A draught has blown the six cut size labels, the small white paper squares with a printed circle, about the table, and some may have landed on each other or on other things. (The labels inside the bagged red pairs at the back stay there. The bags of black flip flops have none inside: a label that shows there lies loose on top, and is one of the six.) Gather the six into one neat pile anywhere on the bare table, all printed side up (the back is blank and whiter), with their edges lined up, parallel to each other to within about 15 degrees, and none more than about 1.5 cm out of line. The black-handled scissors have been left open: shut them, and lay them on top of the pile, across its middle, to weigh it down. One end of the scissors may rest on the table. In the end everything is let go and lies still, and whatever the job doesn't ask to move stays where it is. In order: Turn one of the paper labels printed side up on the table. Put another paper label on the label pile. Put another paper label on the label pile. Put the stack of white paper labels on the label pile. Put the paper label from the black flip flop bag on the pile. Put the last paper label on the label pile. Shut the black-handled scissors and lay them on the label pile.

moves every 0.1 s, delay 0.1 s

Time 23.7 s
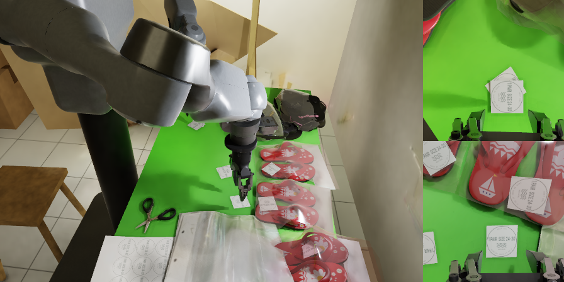C540 R520682404500600501521501402058e483554337 L483683493500600501576500435058e460577576

R502502502e507492508
R503499499
R503498499
R502498499
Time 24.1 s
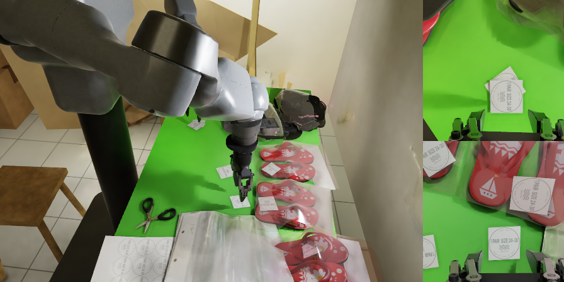C540 R520684405499600500519500402058e485553340 L483683493500600501576500435058e460577575

R502499500
hold
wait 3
R500505500
R500509500
